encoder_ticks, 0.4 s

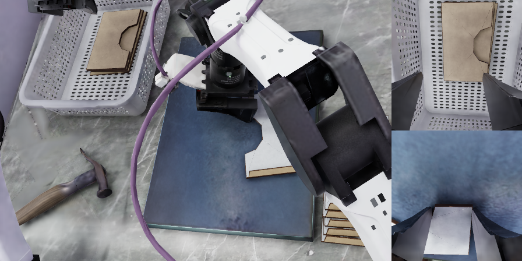R joints 35 137 121 -67 -16 -61, 377 -12 41, -8 29 -95, 99 15 -3, 50. L joints 1 133 135 -58 -1 4, 553 328 158, 57 4 -82, -2 -100 -6, 76. Camera -19 -189 717, 43 33 -84, 13 -95 -30
2450,3609,3421,1282,1866,1349,50,2061,3565,3583,1390,2034,2089,76

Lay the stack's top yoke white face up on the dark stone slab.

2456,3603,3413,1296,1873,1349,72,2066,3522,3519,1414,2051,2107,62
